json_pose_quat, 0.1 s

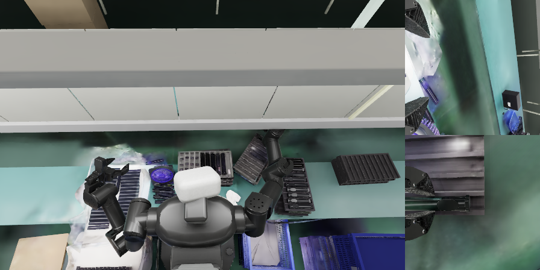R 572 -511 74, 18 -9 -98, 77 -60 20, 25. L 376 442 245, 75 -31 -58, -37 -93 1, 92. Camera -91 -12 1440, 47 -2 -88, -2 -100 1
{"right": {"position": [0.572, -0.511, 0.074], "rotation": [0.082, 0.894, 0.437, 0.060], "gripper": 0.025}, "left": {"position": [0.376, 0.442, 0.245], "rotation": [0.094, 0.873, -0.166, 0.448], "gripper": 0.092}}

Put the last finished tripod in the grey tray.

{"right": {"position": [0.573, -0.510, 0.090], "rotation": [0.084, 0.893, 0.439, 0.061], "gripper": 0.014}}
